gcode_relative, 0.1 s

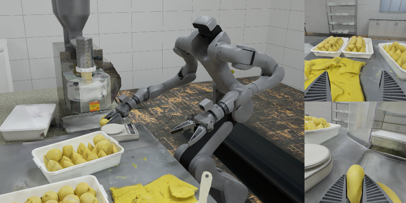R 411 -452 31, 92 16 -36, 21 -97 12, 37. L 349 265 212, 94 1 -35, 2 -100 1, 119. Base. Camera 1142 1320 865, -49 -80 -34, -85 52 0

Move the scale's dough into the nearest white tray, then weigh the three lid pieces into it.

T1 G91 G1 X-1.4 Y0.3 Z3.8 A0.0 B0.0 C0.0 S34.9
